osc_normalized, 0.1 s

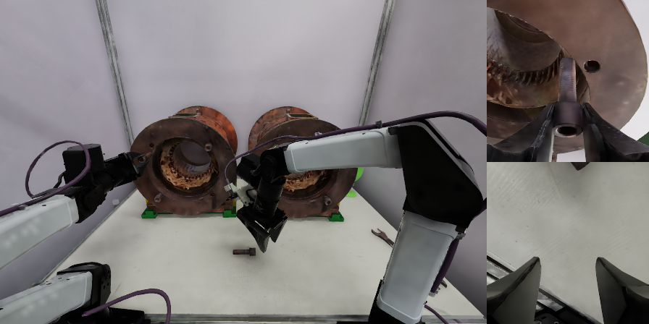R 186 -68 101, 15 18 -97, 79 -61 1, 45. L 302 324 279, 99 14 -8, 3 31 95, 22. Camera -238 -42 500, 93 8 -37, 9 -100 0

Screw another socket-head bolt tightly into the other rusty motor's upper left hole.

[0.000, 0.000, 0.000, 0.000, 0.000, 0.000, 0.01, 0.001, 0.001, 0.008, 0.000, 0.000, 0.000, 1.00]
